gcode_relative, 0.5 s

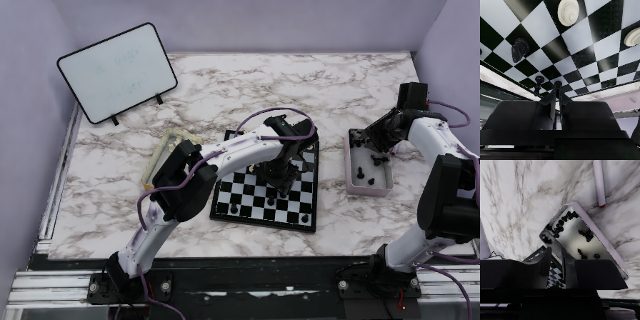R 373 -325 79, 48 2 -88, -73 -55 -41, 24. L 235 -83 43, 1 0 -100, 78 -63 0, 8. Camera -169 45 953, 48 -1 -88, -2 -100 1

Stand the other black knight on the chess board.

T1 G91 G1 X0.3 Y-0.5 Z0.0 A0.0 B-0.1 C-0.1 S23.4
T2 G91 G1 X-0.1 Y-0.7 Z0.2 A0.0 B0.0 C0.0 S0.0
